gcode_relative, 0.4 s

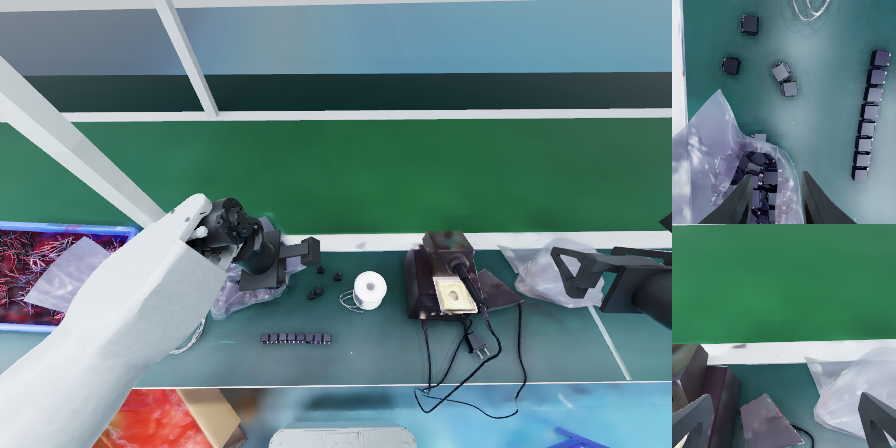R 470 -360 257, 83 -1 -56, -2 -100 -1, 89. L 491 130 120, 3 -23 -97, -100 -5 -2, 30. Camera 305 23 605, 54 0 -84, -1 -100 0

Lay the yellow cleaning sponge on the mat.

T1 G91 G1 X0.0 Y0.0 Z0.0 A0.0 B0.0 C0.0 S89.9
T2 G91 G1 X-18.3 Y-105.7 Z36.8 A-16.3 B-1.0 C-0.8 S47.4
